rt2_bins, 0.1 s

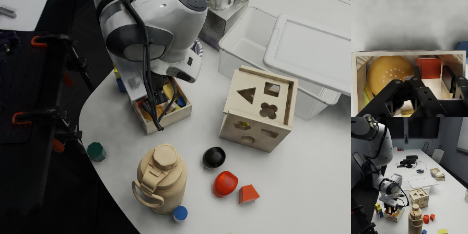R 375 1 41, -32 4 -95, -38 91 17, 37. Camera 432 -387 663, 4 45 -89, 100 -7 1

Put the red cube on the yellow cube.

0 128 128 128 128 128 128 146
